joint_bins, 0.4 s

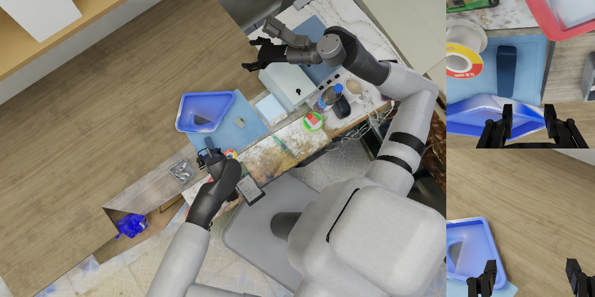R joints -6 62 18 -121 75 58 -10, 471 -334 225, 80 21 -57, 25 -97 0, 72. L joints -94 20 112 -99 39 -24 -53, 428 -24 56, 35 -19 -92, 48 88 0, 34. Camera 288 112 1173, 9 -16 -98, -84 -54 1

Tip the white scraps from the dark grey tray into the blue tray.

128 128 128 128 128 128 128 255 125 153 131 103 136 149 120 61
